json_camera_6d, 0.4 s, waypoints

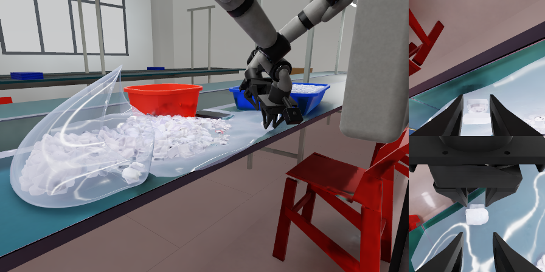R 187 -96 893, 16 92 -37, -96 7 -26, 30. L 205 -35 854, -10 79 60, -96 7 -26, 28. Camera 213, 0 -96 -27
{"right": {"position": [0.187, -0.096, 0.893], "rotation": [0.215, -0.396, -0.893, -0.963, 0.066, -0.261], "gripper": 0.030}, "left": {"position": [0.205, -0.035, 0.854], "rotation": [0.255, 0.604, -0.756, -0.961, 0.074, -0.265], "gripper": 0.028}}

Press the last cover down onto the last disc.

{"right": {"position": [0.193, -0.081, 0.875], "rotation": [0.211, -0.396, -0.894, -0.964, 0.067, -0.257], "gripper": 0.002}, "left": {"position": [0.205, -0.033, 0.853], "rotation": [0.256, 0.593, -0.763, -0.962, 0.078, -0.262], "gripper": 0.014}}
